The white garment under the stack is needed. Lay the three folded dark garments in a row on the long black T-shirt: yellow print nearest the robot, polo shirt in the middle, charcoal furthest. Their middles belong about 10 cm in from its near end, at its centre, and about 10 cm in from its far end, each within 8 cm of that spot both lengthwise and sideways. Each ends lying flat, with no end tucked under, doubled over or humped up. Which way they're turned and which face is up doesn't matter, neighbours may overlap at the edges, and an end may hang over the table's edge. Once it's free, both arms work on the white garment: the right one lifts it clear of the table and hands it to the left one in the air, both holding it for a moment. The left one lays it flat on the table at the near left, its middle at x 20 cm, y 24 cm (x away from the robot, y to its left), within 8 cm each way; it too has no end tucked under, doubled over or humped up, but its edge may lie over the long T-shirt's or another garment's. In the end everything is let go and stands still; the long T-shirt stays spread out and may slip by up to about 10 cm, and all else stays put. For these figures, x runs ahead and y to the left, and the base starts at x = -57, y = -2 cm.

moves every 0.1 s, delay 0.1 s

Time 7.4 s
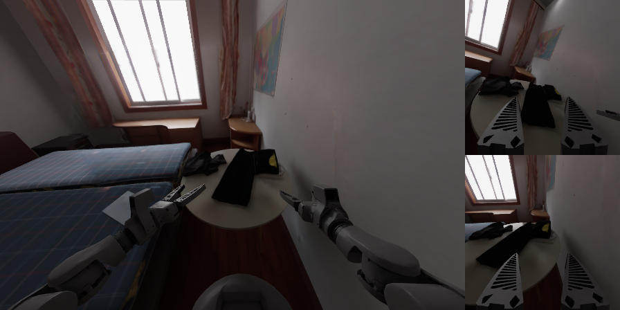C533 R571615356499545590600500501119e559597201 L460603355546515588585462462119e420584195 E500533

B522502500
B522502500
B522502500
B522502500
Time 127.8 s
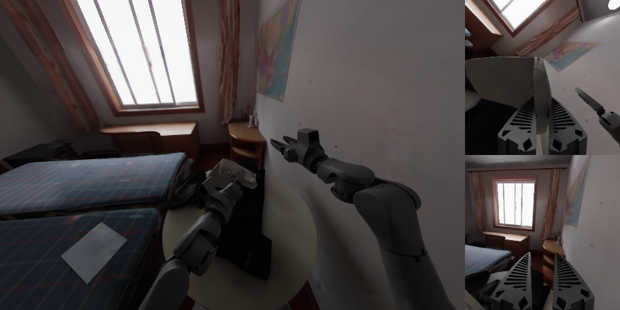C533 R552571395476513596596491525059e581609249 L506597365537511592557418487030e425604218 E500533

L500487478497503497490e486489487
L500496490e494495494
L501500497
hold
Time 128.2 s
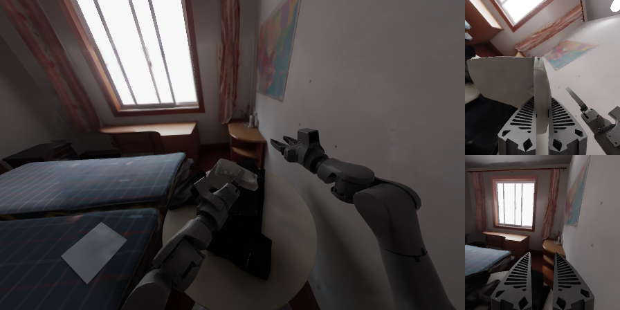C533 R552571395476513596596491525059e581609249 L505592357540513591553416488030e420600213 E500533

hold
hold
hold
hold
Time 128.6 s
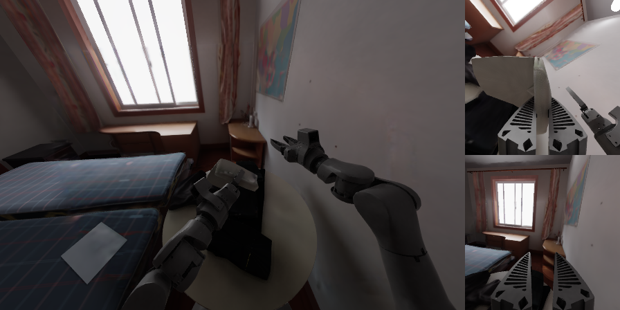C533 R552571395476513596596491525059e581609249 L505592357540513591553416488030e420600213 E500533

hold
L498504499499500499490e499498496
L490512496496500496490e498494487
L478523491493499493490e497487474
L468532485489498490490e497480463
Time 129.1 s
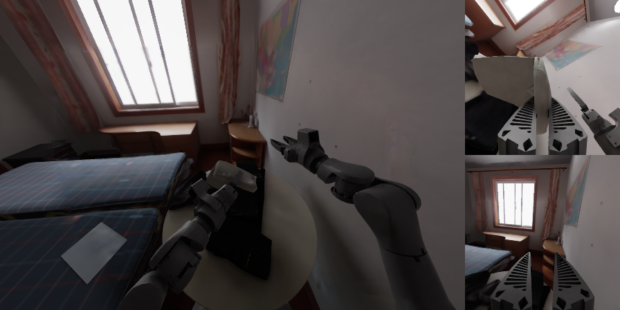C533 R552571395476513596596491525059e581609249 L502595356541514590549413491030e419597209 E500533

L460537478487497488490e497473455
L452536472486496486490e498465450
L445532466486495485490e499457448
L441525463488493486490e499452450
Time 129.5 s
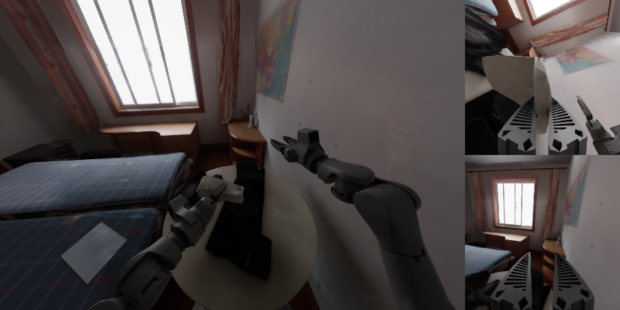C533 R552571395476513596596491525059e581609249 L485606348540521589532406508030e418586193 E500533

L441518463490492488490e500449455
L444511465492492489490e501450462
L451504469494493491490e502454470
L462501475495494494490e502463478
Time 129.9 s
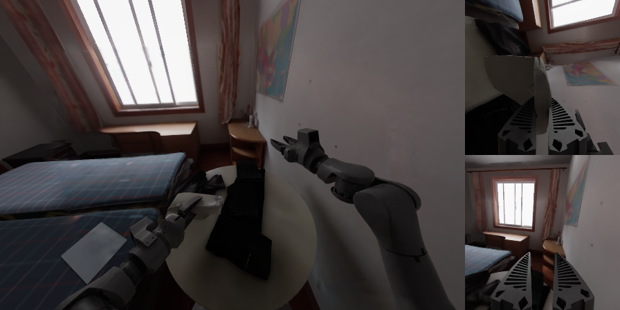C533 R552571395476513596596491525059e581609249 L461610335535524591514403521030e418568177 E500533

L477500484497497497490e501476487
L491499493e501490495
L498500498
hold
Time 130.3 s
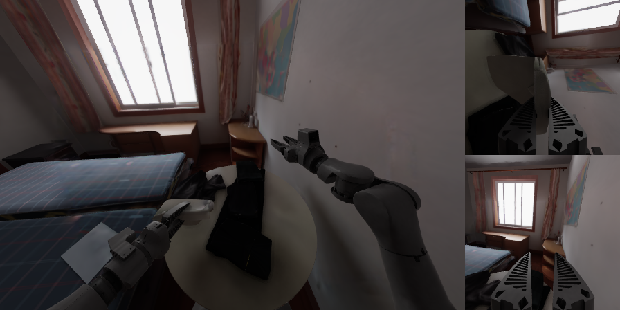C533 R552571395476513596596491525059e581609249 L454610330533526591509403524030e418560172 E500533

hold
hold
hold
hold
